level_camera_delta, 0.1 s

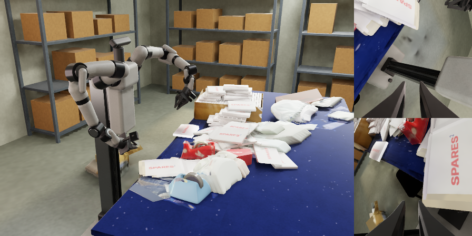R -222 723 1543, 63 46 63, 23 66 -71, 15. L -1 602 1838, -51 69 -52, -70 -68 -22, 17. Camera 891, 0 34 94, 100 0 0

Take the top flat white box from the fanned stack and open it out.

R488518514516513499501 L494495493497490509501
